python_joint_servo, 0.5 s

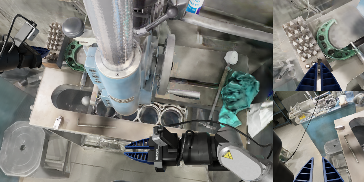R joints -34 -72 28 -136 51 -45 55, 207 19 153, -15 94 -30, 93 4 -36, 16. L joints 57 124 51 -85 -41 -40 -52, 510 383 111, 55 -30 -78, -48 -88 0, 5. Camera 164 -10 878, 31 5 -95, 16 -99 0
right.servo_j([-0.596, -1.255, 0.483, -2.368, 0.888, -0.778, 0.955])
right.gripper.move(0.016)
left.servo_j([1.001, 2.168, 0.897, -1.477, -0.718, -0.706, -0.903])
left.gripper.move(0.005)

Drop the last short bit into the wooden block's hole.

left.servo_j([1.014, 2.184, 0.899, -1.468, -0.706, -0.696, -0.898])
left.gripper.move(0.000)
